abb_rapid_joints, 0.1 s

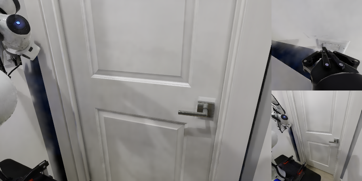R joints 42 6 5 -125 122 158 -44, 459 500 477, 35 82 -46, 18 42 89, 0. Camera -91 -412 657, 83 40 -39, 42 -91 -3
MoveAbsJ [41.7,5.7,4.6,-125.0,121.5,158.3,-43.5], vmax, fine, tool0;
g_MoveTo 0.3;

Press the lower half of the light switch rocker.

MoveAbsJ [42.0,6.7,4.8,-123.6,122.1,159.1,-43.9], vmax, fine, tool0;
g_MoveTo 0.0;
